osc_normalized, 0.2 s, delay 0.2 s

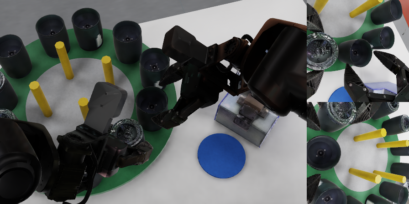R 531 -61 111, 22 60 -77, 93 -36 -1, 83. L 467 3 103, 49 -40 -77, -62 -79 2, 69. Camera 122 13 838, 49 -9 -87, -17 -98 0

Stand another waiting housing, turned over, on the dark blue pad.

[-0.118, -0.003, 0.080, 0.173, 0.118, -0.115, -0.76, -0.039, -0.010, 0.055, -0.168, 0.056, 0.055, 0.03]
